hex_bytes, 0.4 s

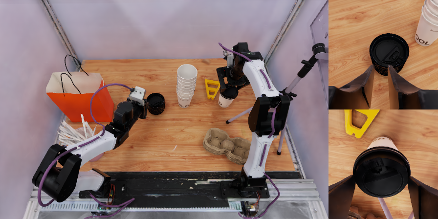R 308 814 615, -6 94 33, 98 0 18, 77. L -103 791 517, 38 25 89, 92 0 -39, 20. Camera 945, -2 85 52, 100 2 0

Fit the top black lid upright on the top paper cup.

8077FD7EC7FF80D802000800800800800800800C2E
